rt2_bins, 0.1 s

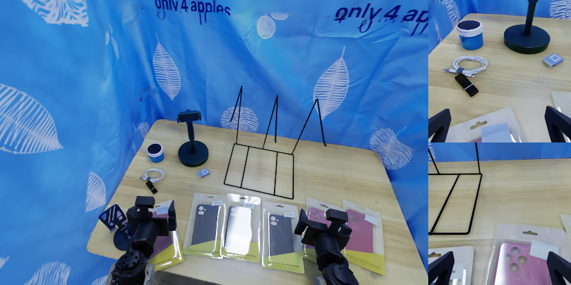R 417 -258 69, 90 -22 -37, -25 -97 -3, 89. L 446 235 84, 93 -4 -37, -4 -100 1, 89. Base. Camera 159 60 708, 66 0 -75, 1 -100 0

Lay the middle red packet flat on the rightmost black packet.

0 124 129 123 134 134 119 5 128 128 128 128 128 128 2 128 128 128
